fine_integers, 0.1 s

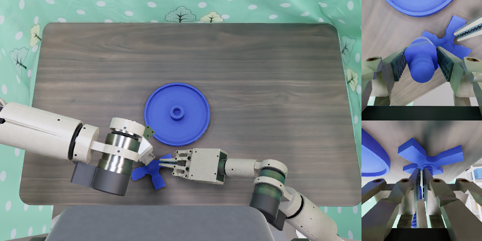R 265 29 46, 14 79 -60, -99 17 0, 3. L 296 103 96, 8 9 -99, -71 -69 -12, 42. Camera 138 -14 901, 28 0 -96, 1 -100 0
26456,2949,4600,-14930,17778,7558,310,29564,10286,9587,-27932,11762,-635,4200

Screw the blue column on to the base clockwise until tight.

27531,1979,3817,-15100,17942,7355,0,26992,8085,9498,-28688,12088,-38,0
